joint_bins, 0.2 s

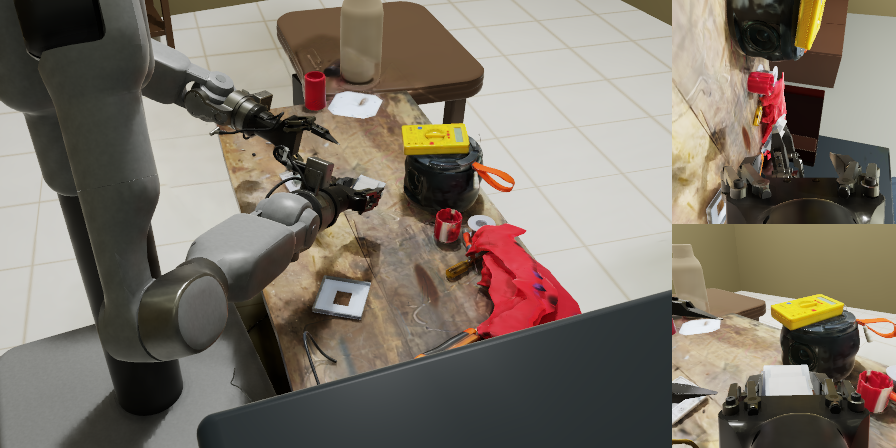R joints -62 59 -16 96 24 -2 8, 467 12 110, 76 55 -33, 58 -81 -1, 54. L joints 67 -47 2 -91 -121 31 16, 413 68 147, 54 -83 -17, 24 -4 97, 79. Camera -45 -995 908, 32 72 -62, 92 -40 0

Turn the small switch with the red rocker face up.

117 139 132 125 120 149 142 41 128 128 128 128 128 128 128 229
